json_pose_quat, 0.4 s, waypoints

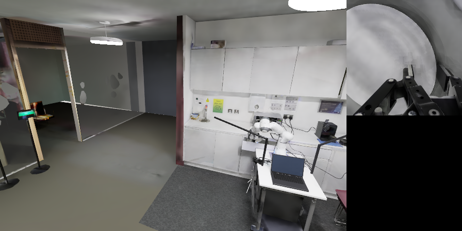R 270 296 -176, 19 -18 -97, -69 68 -26, 40. Camera -2589 581 1160, 88 36 -30, 37 -93 0
{"arm": {"position": [0.270, 0.296, -0.176], "rotation": [0.053, -0.383, 0.915, -0.119], "gripper": 0.040}}

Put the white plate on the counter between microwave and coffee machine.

{"arm": {"position": [0.270, 0.297, -0.176], "rotation": [0.047, -0.382, 0.915, -0.118], "gripper": 0.039}}
